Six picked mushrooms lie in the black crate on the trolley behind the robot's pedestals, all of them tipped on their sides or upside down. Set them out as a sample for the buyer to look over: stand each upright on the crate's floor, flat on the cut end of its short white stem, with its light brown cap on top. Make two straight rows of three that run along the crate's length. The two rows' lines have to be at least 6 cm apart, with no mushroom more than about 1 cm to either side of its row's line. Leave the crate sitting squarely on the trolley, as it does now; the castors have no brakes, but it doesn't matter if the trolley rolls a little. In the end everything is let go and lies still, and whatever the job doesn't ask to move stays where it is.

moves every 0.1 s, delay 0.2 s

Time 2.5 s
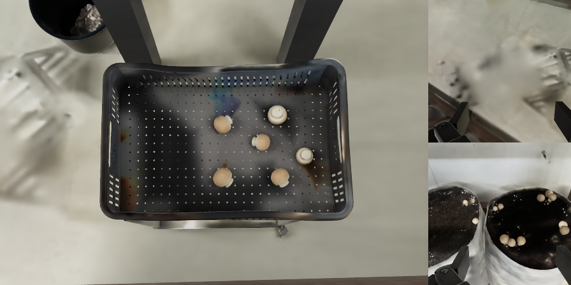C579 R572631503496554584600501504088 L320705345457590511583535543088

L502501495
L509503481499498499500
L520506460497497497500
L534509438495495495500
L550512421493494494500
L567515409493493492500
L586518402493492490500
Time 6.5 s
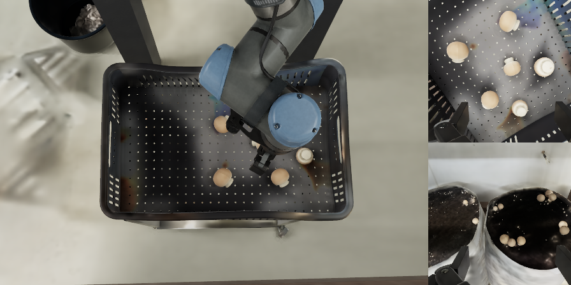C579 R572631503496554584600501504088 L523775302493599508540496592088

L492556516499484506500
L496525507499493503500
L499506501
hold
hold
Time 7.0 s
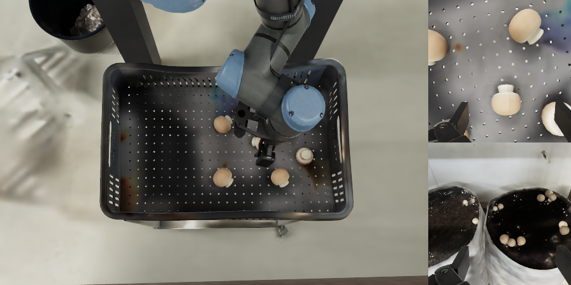C579 R572631503496554584600501504088 L521799308483599503518500598088

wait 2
L500506499500499500476
L500512499501499500476
L501516498501499499478
L501514498501500499494
L500513498501500506500
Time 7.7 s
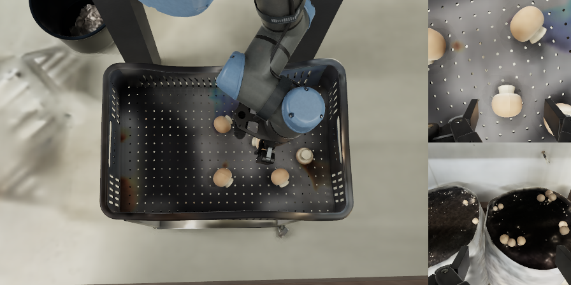C579 R572631503496554584600501504088 L521802308483599503518500598063

L500513498503500514500
L500514499503500515500
L500515500502500510500
L499512501500500504500
L500508500
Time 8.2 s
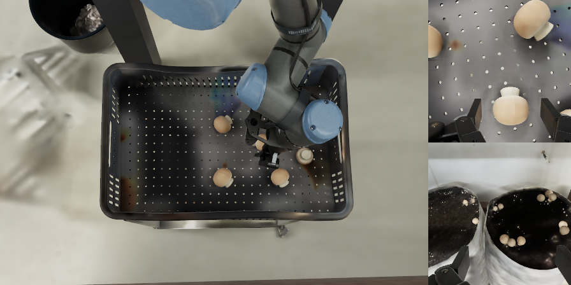C579 R572631503496554584600501504088 L521808307469595506518499598064

L500504500
L500502499
L500501499500500500460
L500500500500500500460
L500500500500500500460
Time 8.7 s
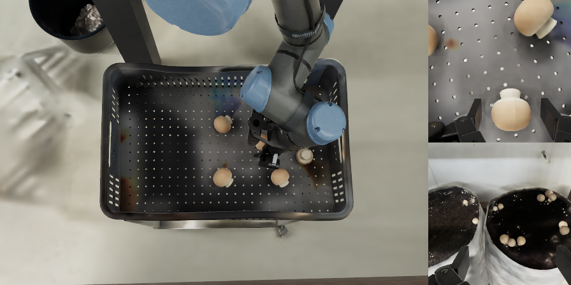C579 R572631503496554584600501504088 L521811307468595506518500598062

L500499500500500500460
L500499500500500500461
L500499500500500500461
L500493500500500500462
L500488500
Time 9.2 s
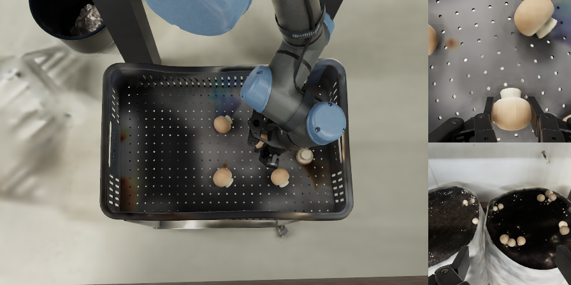C579 R572631503496554584600501504088 L521811307468595506518500598038

L500483500
L501483499
L501482499
L501483499
L500483500
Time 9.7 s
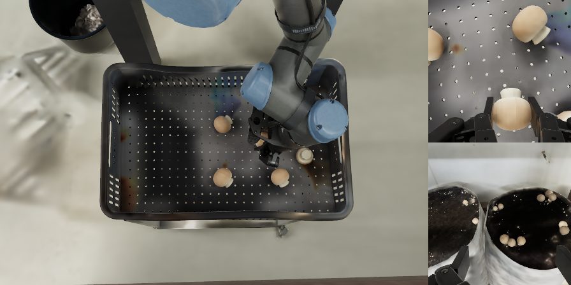C579 R572631503496554584600501504088 L521805307468594506518500598038

L500483500
L500482500
L501482499
L501483499
L501483499
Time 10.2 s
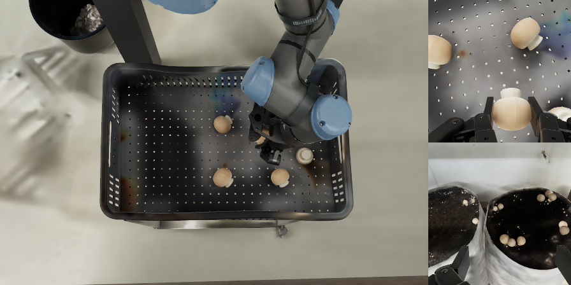C579 R572631503496554584600501504088 L521797308468594506518500598038

L500483500
L500482500
L500482500
L501482499
L501489499508478498490
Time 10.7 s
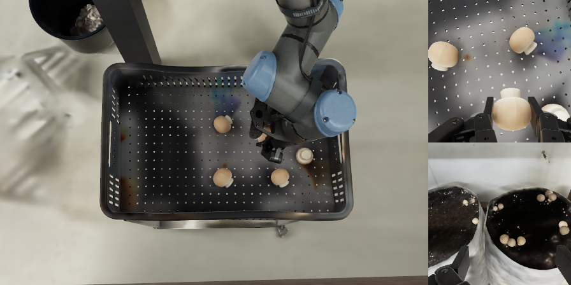C579 R572631503496554584600501504088 L521789308468594506518500598038

L500495499515455497490
L500499500521438495490
L500500500520439496490
L501500500521439496490
L500500500521439496490
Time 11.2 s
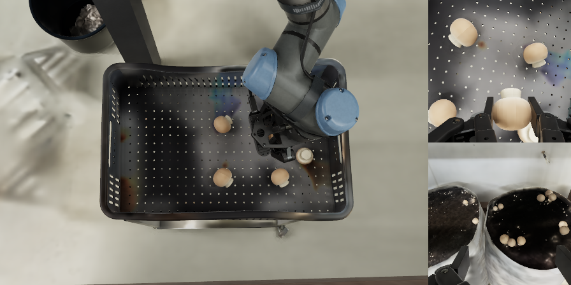C579 R572631503496554584600501504088 L521787307468595506456479588038

L501500500521438496490
L500501500521439496490
L500501500520439496490
L500501500521439496490
L500500500521439496490
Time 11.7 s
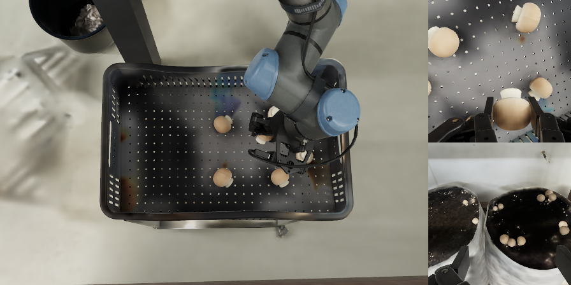C579 R572631503496554584600501504088 L521787307467594506406467505038

L500500500521438496490
L500500500521439495490
L501501500521439495490
L501500500521439496490
L501500500520439496490
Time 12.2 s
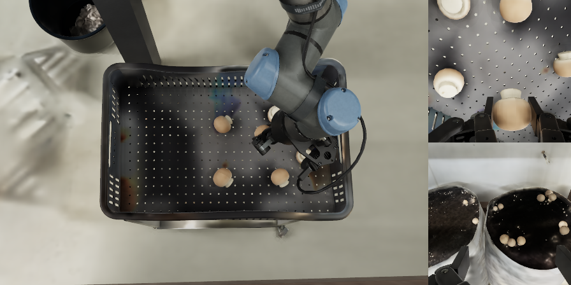C579 R572631503496554584600501504088 L521787307468594506446487417038

L500500500513461497490
L501500500505483498490
hold
hold
hold
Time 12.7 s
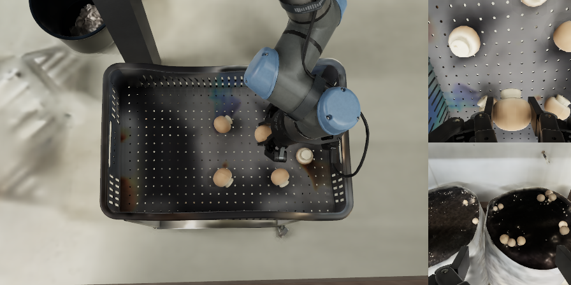C579 R572631503496554584600501504088 L521787307468595506496504400038

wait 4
L493503495499498501490
L473512484497493504490
L445522469494485509490
L418530458492479515490
L402528454492475519490
